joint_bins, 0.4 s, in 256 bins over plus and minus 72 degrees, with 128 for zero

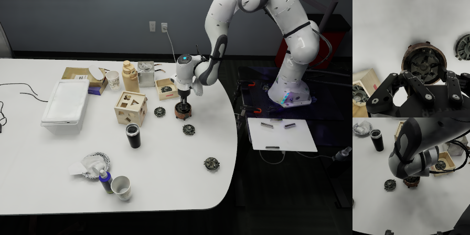R joints -19 45 14 -121 -38 162 26, 531 6 71, 0 0 -100, -1 100 0, 58. Camera 533 977 1140, 3 -64 -77, -100 -4 0

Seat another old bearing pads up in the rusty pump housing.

128 129 127 129 128 129 128 53
